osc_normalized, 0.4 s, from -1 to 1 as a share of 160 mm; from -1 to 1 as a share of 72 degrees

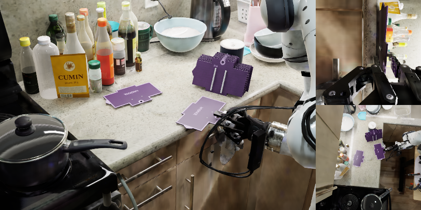R 518 -206 5, 94 35 1, -1 1 100, 27. Camera -243 638 764, 66 -52 -54, -62 -78 0

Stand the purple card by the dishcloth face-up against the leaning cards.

[0.003, 0.006, 0.001, 0.002, 0.000, -0.001, 1.00]
